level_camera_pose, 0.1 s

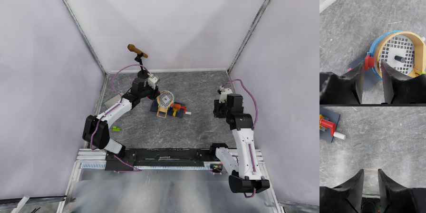R 301 733 382, -4 70 71, 100 -1 6, 27. L -49 757 546, 69 43 59, 65 -1 -76, 27. Camera 971, -4 87 50, 100 5 0
R575683345496570571600499506027 L488689387569543559565499424027

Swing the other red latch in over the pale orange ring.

L488690385568544559566497425027
